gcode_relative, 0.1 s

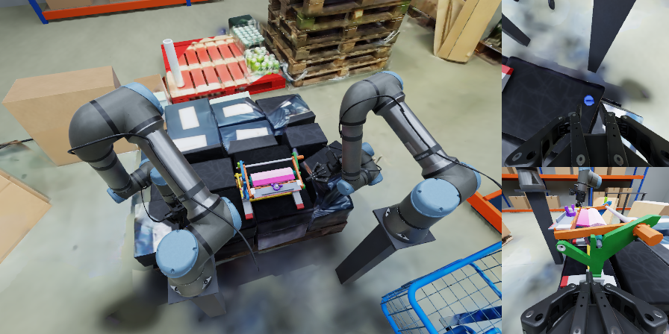R 366 -183 115, 0 87 -50, 100 0 0, 0. L 288 441 84, -24 -9 -97, -38 92 1, 40. Camera -264 245 1146, 59 -12 -79, -22 -98 -1

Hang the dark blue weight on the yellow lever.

T2 G91 G1 X-0.6 Y-0.9 Z-3.5 A0.0 B0.0 C0.0 S40.4
